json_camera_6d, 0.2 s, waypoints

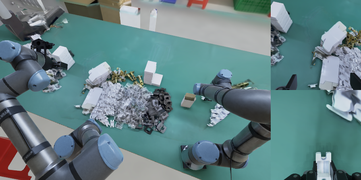R 557 66 1160, 1 53 85, -23 83 -51, 24. L -426 -123 813, 5 4 100, 100 4 -5, 88. Camera 1057, -2 -53 -85
{"right": {"position": [0.557, 0.066, 1.160], "rotation": [0.974, 0.184, -0.131, -0.226, 0.830, -0.510], "gripper": 0.024}, "left": {"position": [-0.426, -0.123, 0.813], "rotation": [0.039, -0.998, 0.039, 0.998, 0.037, -0.054], "gripper": 0.088}}

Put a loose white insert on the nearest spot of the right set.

{"right": {"position": [0.558, 0.072, 1.168], "rotation": [0.974, 0.184, -0.131, -0.225, 0.829, -0.512], "gripper": 0.000}, "left": {"position": [-0.426, -0.123, 0.813], "rotation": [0.039, -0.998, 0.039, 0.998, 0.037, -0.054], "gripper": 0.088}}
